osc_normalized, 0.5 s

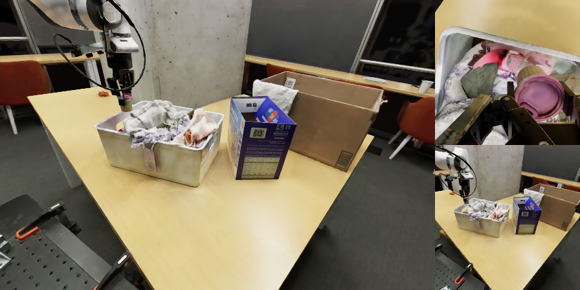R 671 260 220, 0 6 -100, 86 50 3, 51. Camera 255 -382 475, 74 43 -52, 54 -84 7

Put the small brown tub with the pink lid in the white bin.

[0.056, -0.019, -0.075, 0.002, 0.000, -0.007, 0.75]
